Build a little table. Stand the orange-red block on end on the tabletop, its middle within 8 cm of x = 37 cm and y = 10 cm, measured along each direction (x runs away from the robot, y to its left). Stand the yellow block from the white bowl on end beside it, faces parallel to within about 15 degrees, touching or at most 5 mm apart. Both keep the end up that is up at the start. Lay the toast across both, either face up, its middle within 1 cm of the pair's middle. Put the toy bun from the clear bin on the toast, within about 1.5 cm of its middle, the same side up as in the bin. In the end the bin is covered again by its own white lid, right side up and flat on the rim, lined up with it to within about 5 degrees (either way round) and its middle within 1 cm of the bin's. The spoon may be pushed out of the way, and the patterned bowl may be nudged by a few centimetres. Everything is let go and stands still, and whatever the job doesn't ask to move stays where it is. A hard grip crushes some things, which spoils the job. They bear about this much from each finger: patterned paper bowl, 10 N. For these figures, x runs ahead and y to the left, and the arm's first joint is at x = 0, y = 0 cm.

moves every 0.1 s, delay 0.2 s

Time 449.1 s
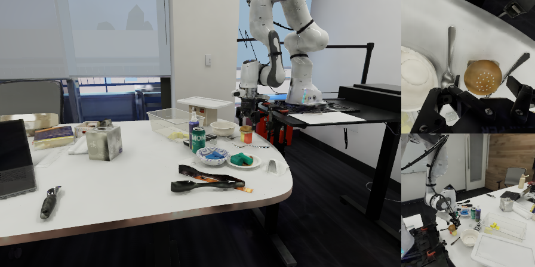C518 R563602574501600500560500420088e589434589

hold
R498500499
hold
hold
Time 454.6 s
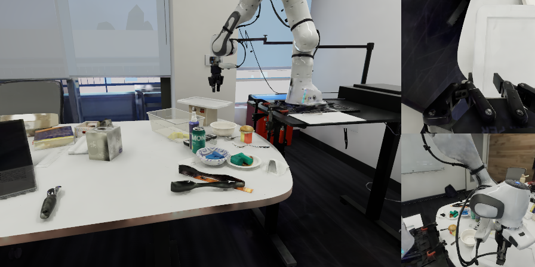C518 R528573679502600498435499424044e595425633

R498526504503500502500
R498518505503500502500
R497510505502500502500
R496505505502499502500
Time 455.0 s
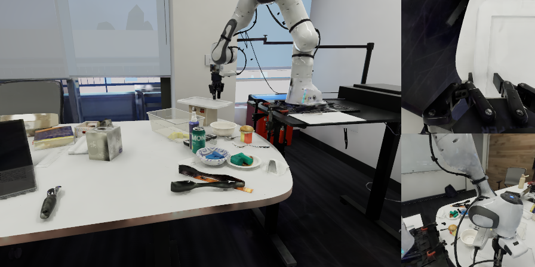C518 R529581678502600498435500424044e591429634

R495502506502499503500
R495501505502500503500
R496501505502500502500
R497501505503500502500
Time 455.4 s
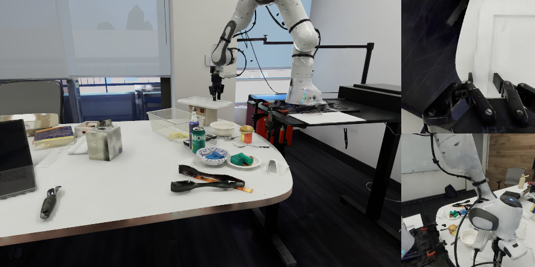C518 R529582678502600498435499424044e590430635

R497501504
R499501502
hold
hold
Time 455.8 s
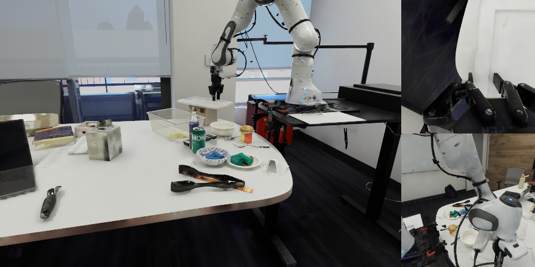C518 R528582680500600500435500424044e590430635

hold
R501499498
R501499498
R502499499
R502499500
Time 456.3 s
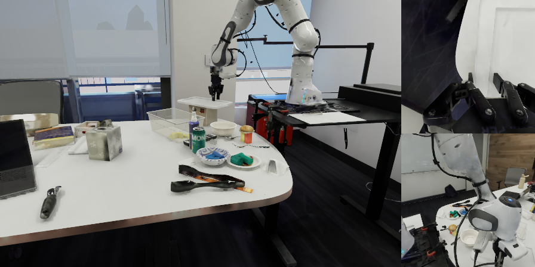C518 R528582680500600500435500424044e590431635

R503499501
R503499501
R503499501500500500460
R503499501500500500460
R503500501500500500460
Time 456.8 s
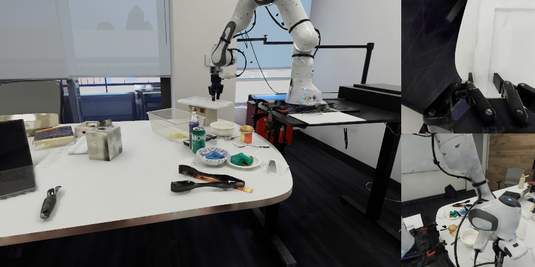C518 R528582679499600500435500424035e590430635

R503501500500500499470
R502501499500500499476
R502501499499500499477
R502501499499500499478
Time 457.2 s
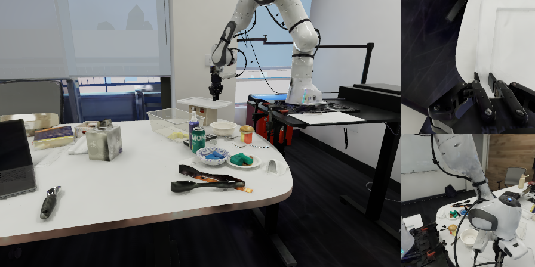C518 R528582680499600500435500424022e590430635

R502501499499500499478
R502501499
R502501499
R502501499
R502501499
R502501499
R502501499
R502501499
R502501499
R501494499
R500487499
R497475498
R493464497
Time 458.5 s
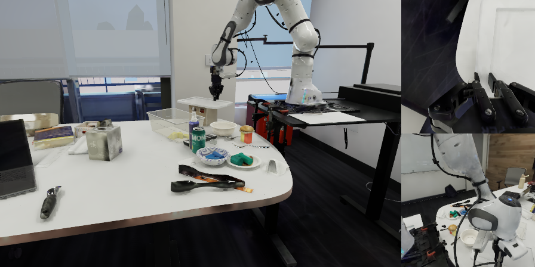C518 R529582679501600499435500424023e590430634

R482459486501502502490
R472458474502503504490
R461464455502504504490
R454472442502505504490
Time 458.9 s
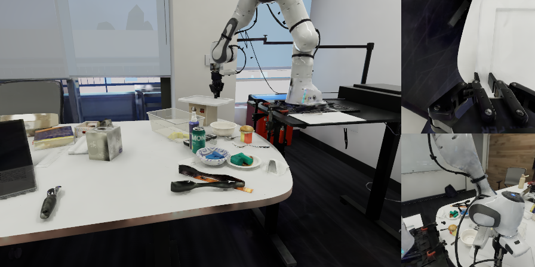C518 R527574676503600499434501425023e593427631

R450481435501505503490
R447487435501506503490
R444492437501506503490
R441497439502506503490
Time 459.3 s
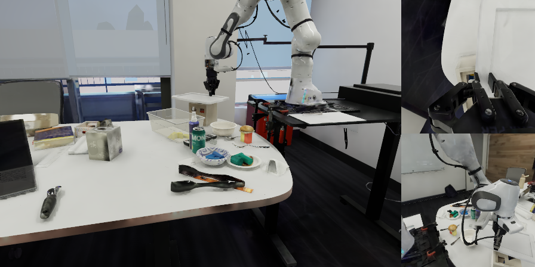C518 R518571658503600499431501427023e593425625

R439504440502506503490
R438510440502506503490
R437516440501506503490
R437520440501506502490
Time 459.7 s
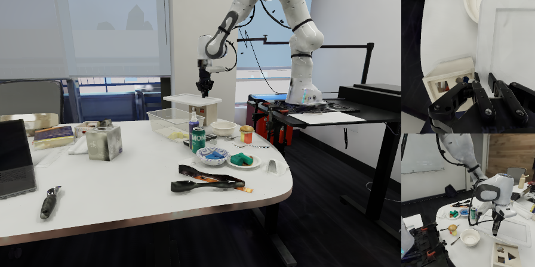C518 R506571639502600499428501431023e589428617

R442522448500506503490
R447523456500505503490
R456521469500504503490
R464517479499503503490
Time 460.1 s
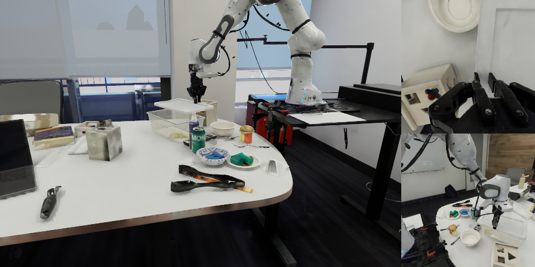C518 R494579623503600501424503435023e581436610

R471514485499503503490
R475511488498502504490
R478505489498502504490
R479500489498502504490
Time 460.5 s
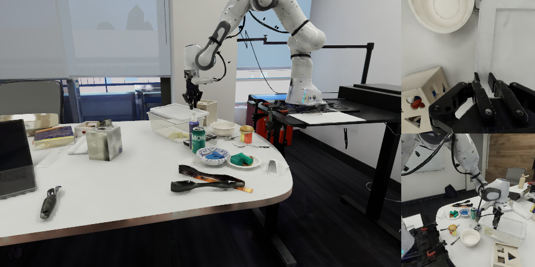C518 R492585621504600502424504435023e577441608

R479496489498502505490
R479495489498502505490
R480495490498501505490
R480495490498501505490
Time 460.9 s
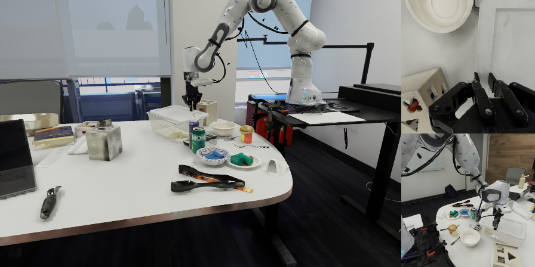C518 R491586620504600502424504436023e576443608

R482496491498501504490
R487498494499500503490
R493501498
R497502500
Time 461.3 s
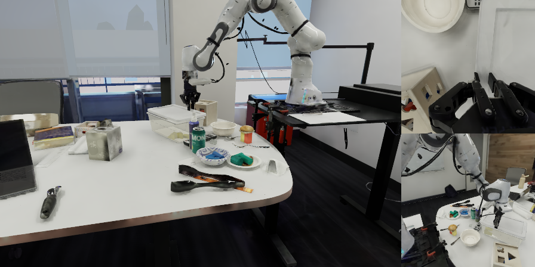C518 R487584618501600500422500437023e576443608

R500502501
hold
hold
R501498501
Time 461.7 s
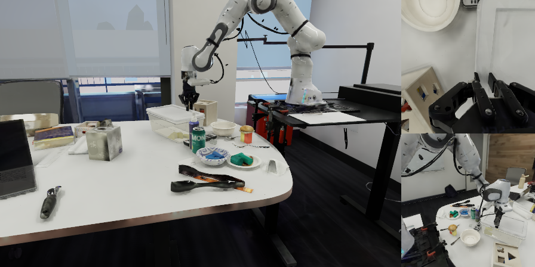C518 R486585618500600500422500437023e575444607

R501498501
R501498501
R501498501
R501498501
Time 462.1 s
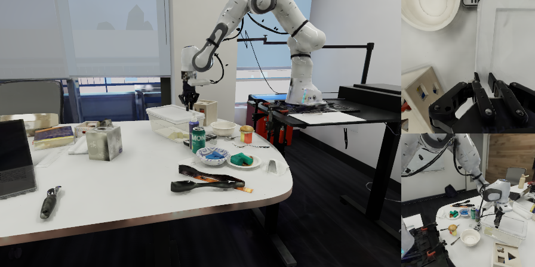C518 R486585618500600500423500436023e575444607

R501498501
R502501501
R502504502
R502507502
R502509502
R502512502
R502511502
R501509501
R501506501
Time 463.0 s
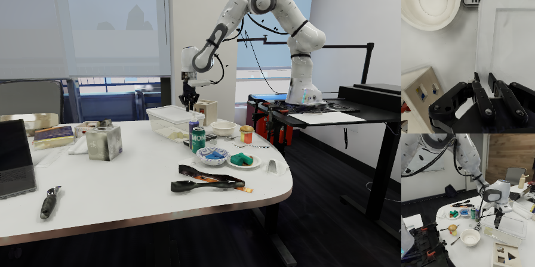C518 R486587618500600500423500436023e575445607

R500504501
R500503500
R500503500
R500503500
R500503500
R500502500
hold
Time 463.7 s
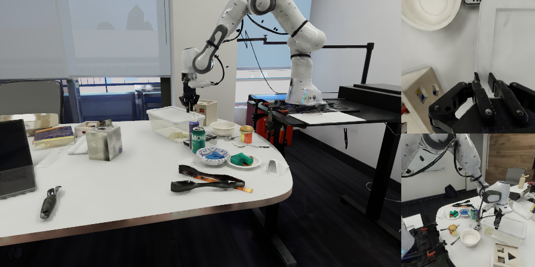C518 R487588618500600500423500436023e574446607

hold
hold
hold
hold
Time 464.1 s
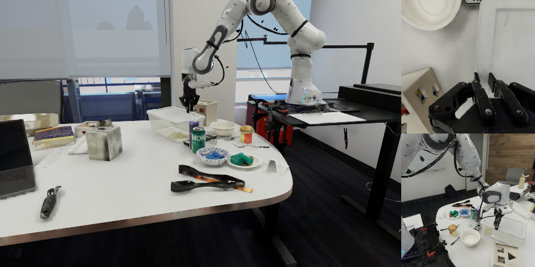C518 R487588618500600500423500436023e574446607

hold
hold
R499500500500500500533
R499500500500500500533
R499500500500500500533
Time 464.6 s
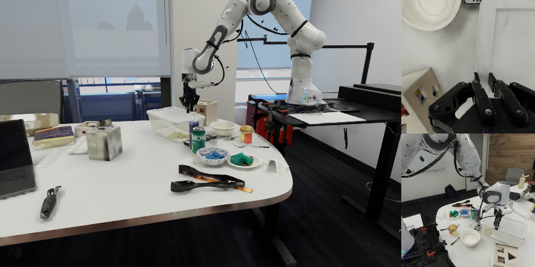C518 R487588618500600500423500436028e574446608

R500500500500500500524
R501501500500500500514
R501501500500500500505
hold
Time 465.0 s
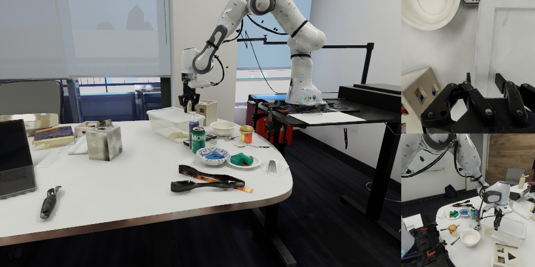C518 R486588618500600500423500436056e574446608

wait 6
R501494500
R501487500
R504471500
R507455500
R518441500
R531433501
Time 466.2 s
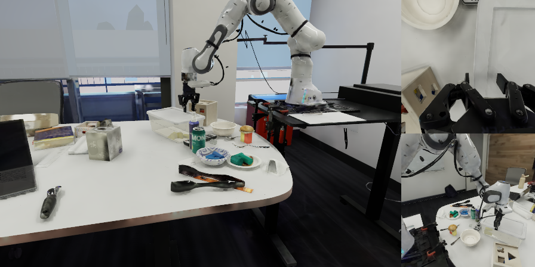C518 R485585618498600499423498436056e576443608

R536442501501500496532
R537454500501500496532
R531471500502500496528
R525484500502500496518
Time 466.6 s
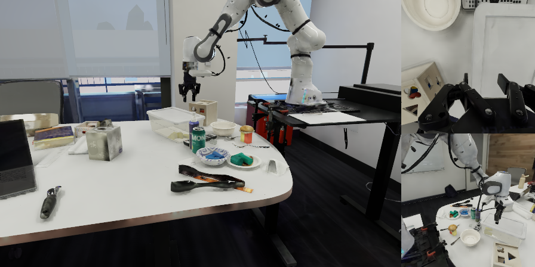C518 R488570618497600498423496436070e583435609

R520492501502501496509
R517495501502501496500
R514495502502501497500
R513494502502501497500
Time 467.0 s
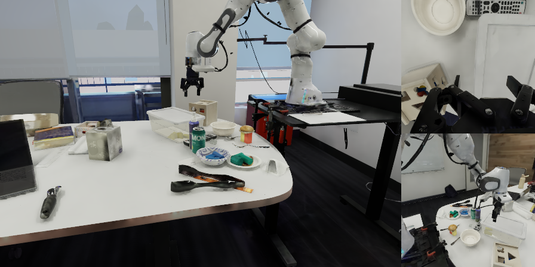C518 R491567617497600498423497436088e586431609

R511493501502501497500
R508493500
R504495500
R501498500
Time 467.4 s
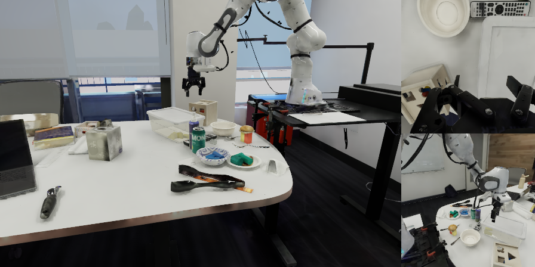C518 R494566618500600500423500436088e587430608

hold
R499502501
R499503501
R498502500
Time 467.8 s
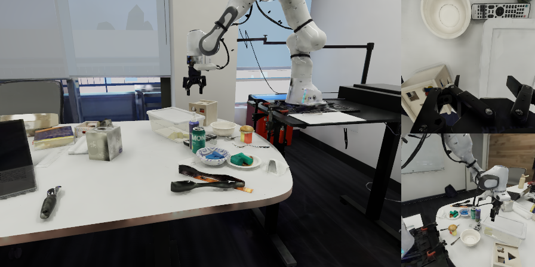C518 R495565618501600500423501436088e588429608

R498502500
R498502500
R498502500
R498502500
R498502500
R498502500
R498502500
R498502500
R497501500
R497500500
R497500500
R497500500
R497500500
R498500500
hold
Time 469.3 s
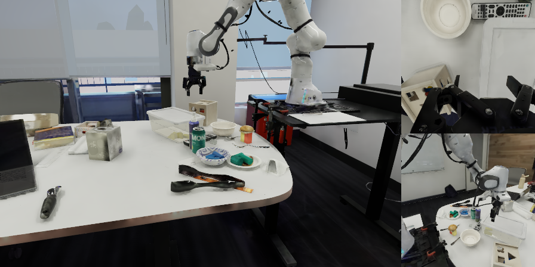C518 R494566618501600500423501436088e588429608

done
